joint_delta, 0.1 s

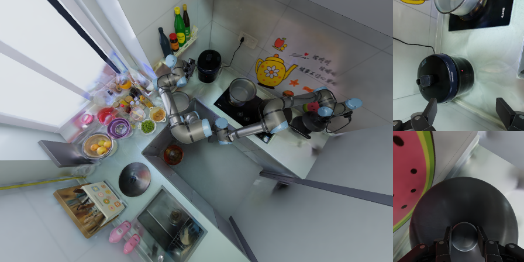R joints -166 -141 -35 -78 86 16, 62 -1114 241, -1 -30 -95, -100 5 -1, 41. L joints -67 -57 -117 -76 55 137, 412 69 409, 47 -44 -77, -69 37 -63, 88. Camera -342 -3 1220, 25 3 -97, 4 -100 -2

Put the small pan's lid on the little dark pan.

R499495423584500499459 L500500500500500500499
